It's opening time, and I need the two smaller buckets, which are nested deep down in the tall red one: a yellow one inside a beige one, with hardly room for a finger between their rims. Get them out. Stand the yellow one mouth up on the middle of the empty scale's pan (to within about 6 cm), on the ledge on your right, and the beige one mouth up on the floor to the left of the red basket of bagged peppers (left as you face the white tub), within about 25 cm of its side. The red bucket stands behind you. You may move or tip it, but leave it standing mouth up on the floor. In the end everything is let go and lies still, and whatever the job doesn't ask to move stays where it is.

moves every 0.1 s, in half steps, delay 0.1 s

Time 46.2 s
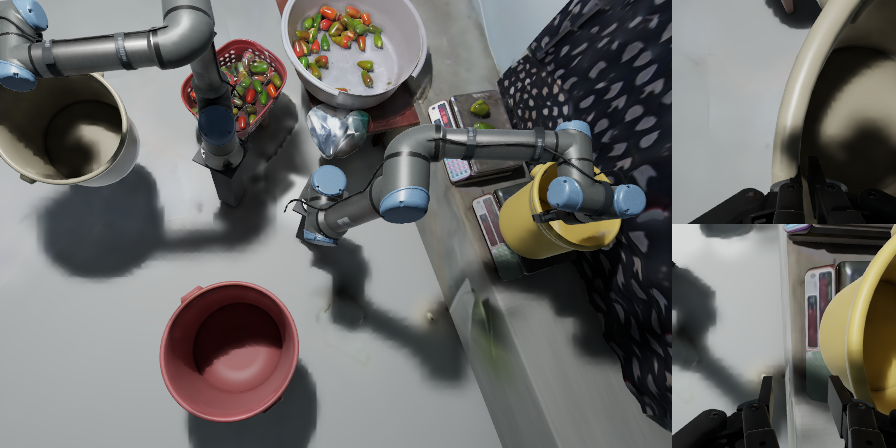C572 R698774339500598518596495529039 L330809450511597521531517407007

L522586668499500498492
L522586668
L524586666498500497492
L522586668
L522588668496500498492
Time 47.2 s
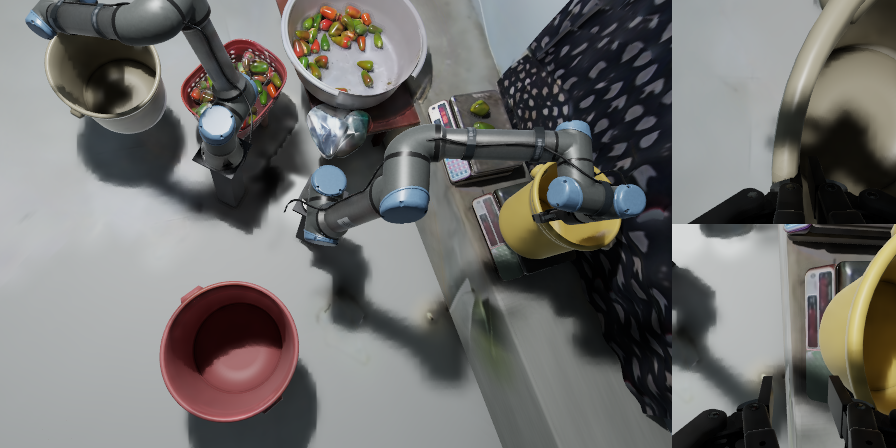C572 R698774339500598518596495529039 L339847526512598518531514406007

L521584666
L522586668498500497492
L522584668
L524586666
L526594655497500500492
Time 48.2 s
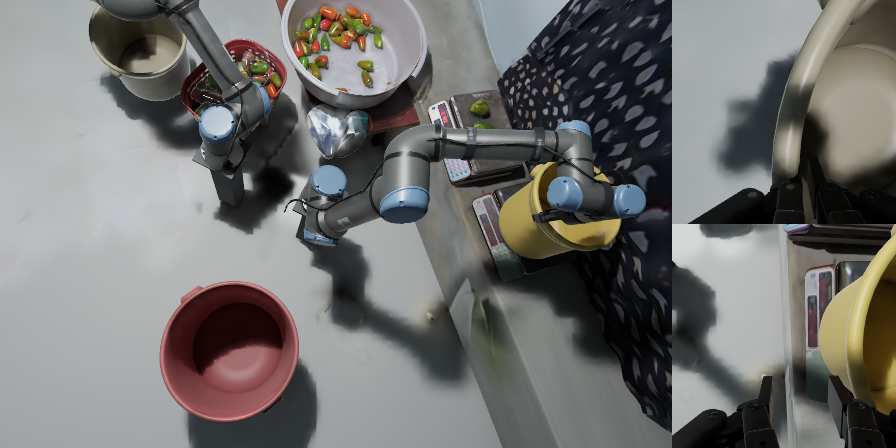C572 R698774339500598518596495529039 L349891593515598511532506405007

L543640526484500494492
L538628522487500495492
L525594514489500495492
L515568507493500497492
L505540504
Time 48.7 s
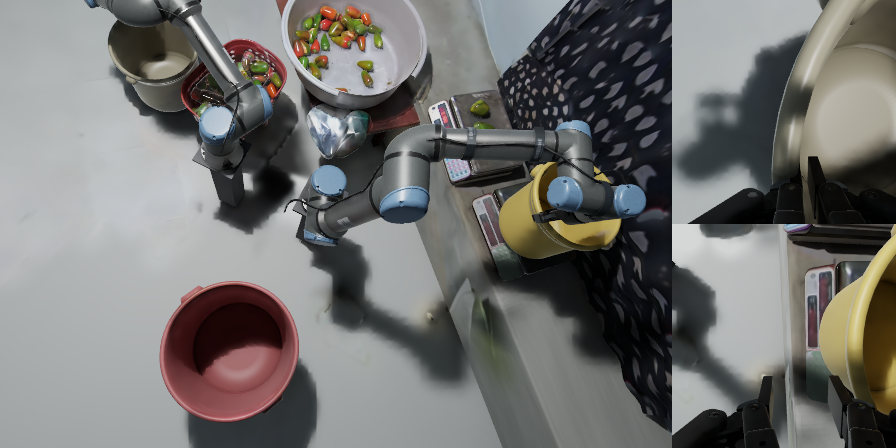C572 R698774339500598518596495529039 L357918599518598501532495405008

L504534502
L501518502
L503508500
L503502500
L502502499
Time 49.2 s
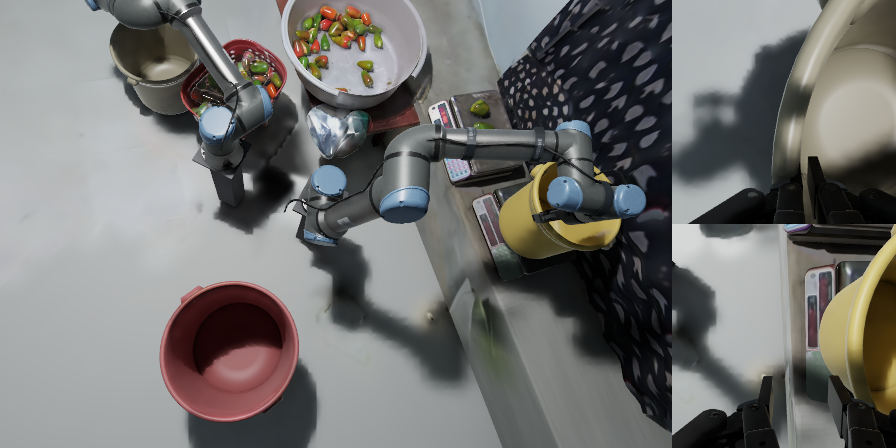C572 R698774339500598518596495529039 L357923599518598500532494405007

hold
L503502498
L503502498
L502502499
hold
L501500502497500500532
L501500502497500500532
L500500500500500500532
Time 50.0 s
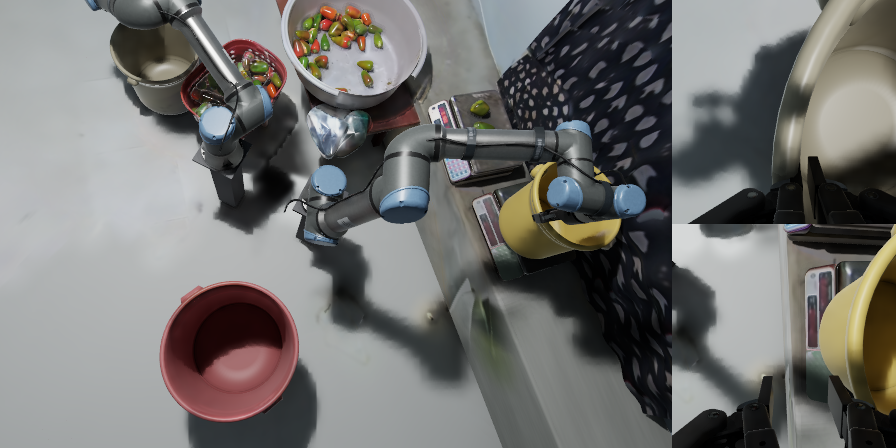C572 R698774339500598518596495529039 L357923599519598499532493405013

L499500498500500500519
L497488500500500500506
L491470501
L490448500
L484426499
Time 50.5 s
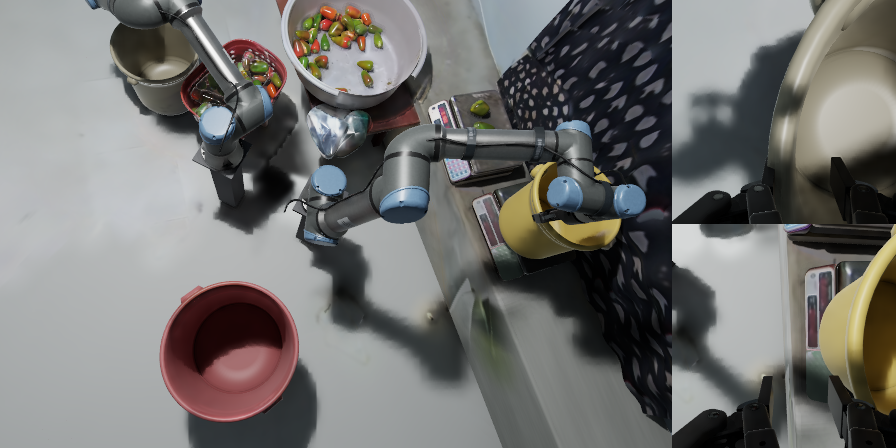C572 R698774339500598518596495529039 L357921599519598499532493405039

L486400500
L486384500
L491386501
L493398500
L496428501
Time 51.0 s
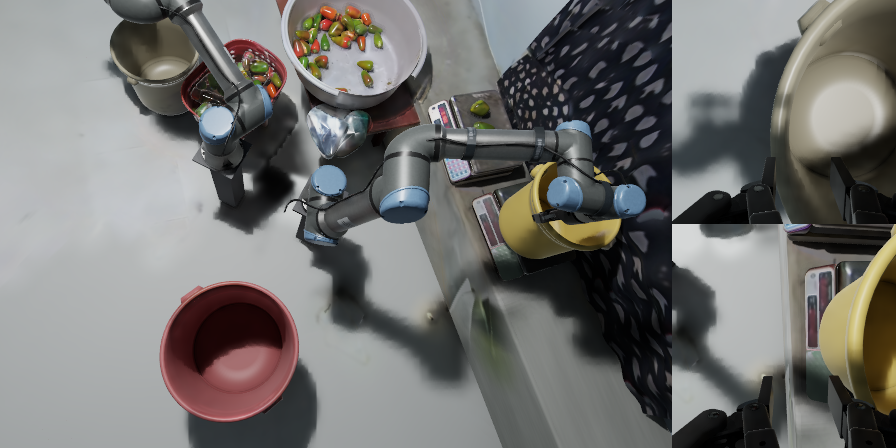C572 R698774339500598518596495529039 L355900599519598499532493405039

L496446501
L496474501
L498486501
L497494502
L498496501
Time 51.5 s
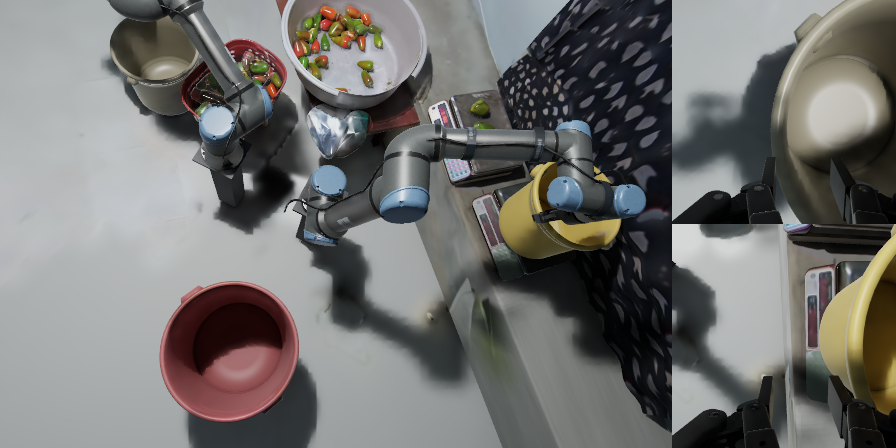C572 R698774339500598518596495529039 L355892599519598499532493405039

L498494501
L499496498
hold
hold
hold
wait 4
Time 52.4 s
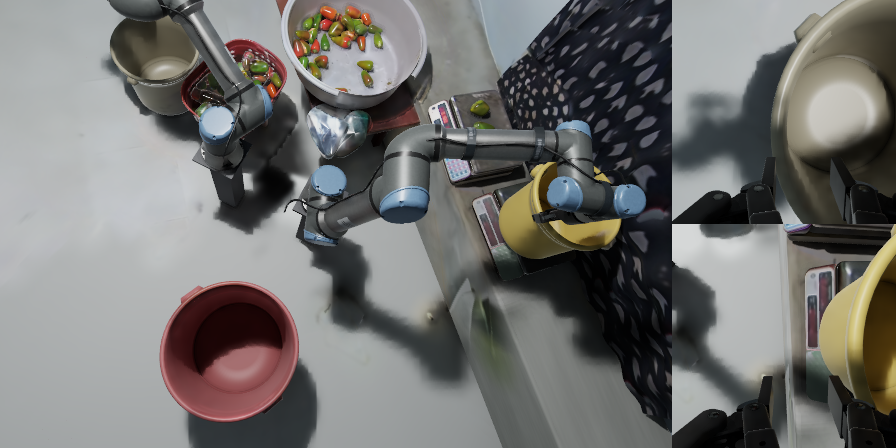C572 R698774339500598518596495529039 L354891599519598499532493405039

hold
hold
hold
hold
hold
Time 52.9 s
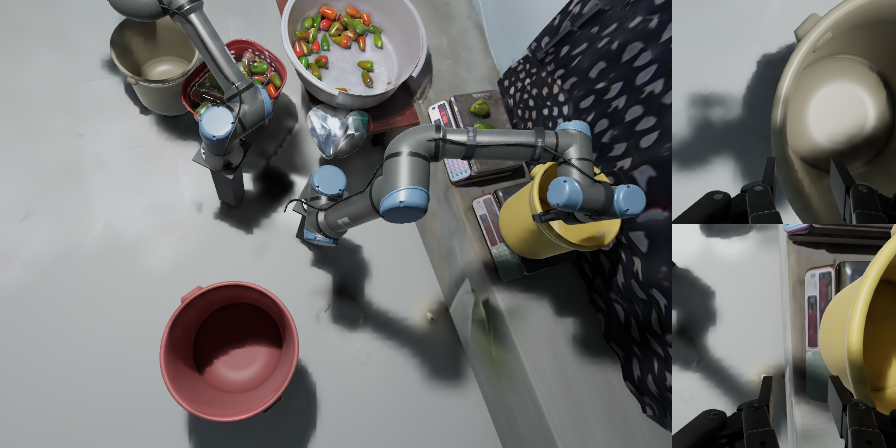C572 R698774339500598518596495529039 L354891599519598499532493405039

hold
hold
hold
hold
hold
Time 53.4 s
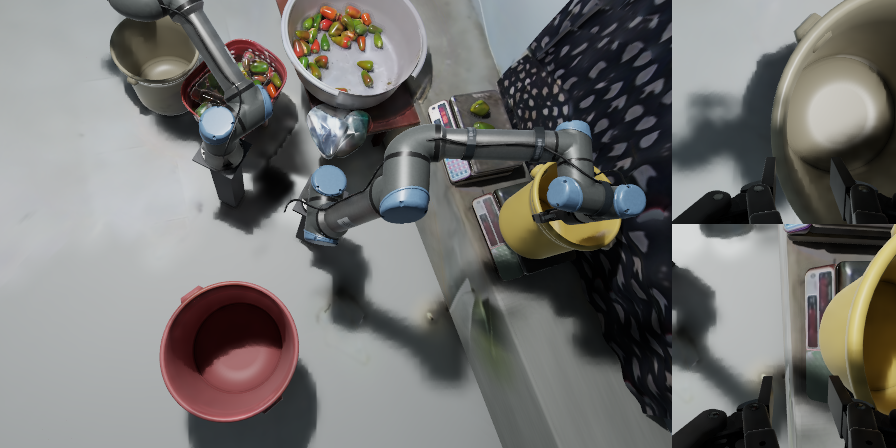C572 R698774339500598518596495529039 L354891599519598499532493405039

done
